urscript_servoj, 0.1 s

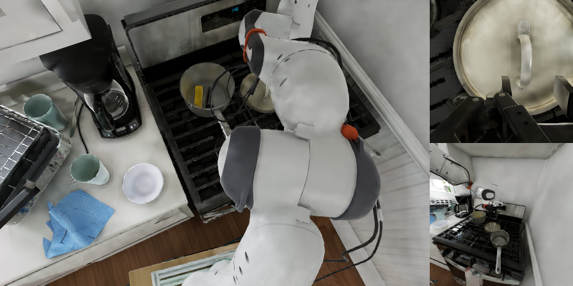R joints -28 30 2 -91 -2 122 -11, 617 -309 138, -1 0 -100, 24 97 0, 45. Camera 152 30 894, 33 -11 -94, -24 -97 2
servoj([-0.4942, 0.5307, 0.0384, -1.5818, -0.0363, 2.1214, -0.1858])
rq_move(124)

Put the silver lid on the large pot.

servoj([-0.4973, 0.5759, 0.0377, -1.6338, -0.0353, 2.2238, -0.1925])
rq_move(123)
